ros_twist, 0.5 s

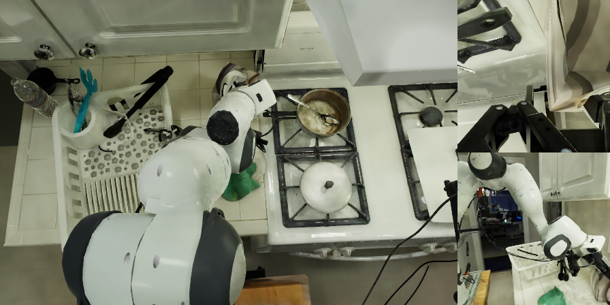R 691 -203 128, 62 -30 -73, 41 91 -1, 56. Camera 254 -98 975, 28 -2 -96, -8 -100 0

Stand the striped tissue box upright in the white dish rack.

twist: {linear: {x: -0.001, y: -0.001, z: 0.000}, angular: {x: 0.00, y: -0.01, z: 0.00}}
gripper: {position: 0.012}
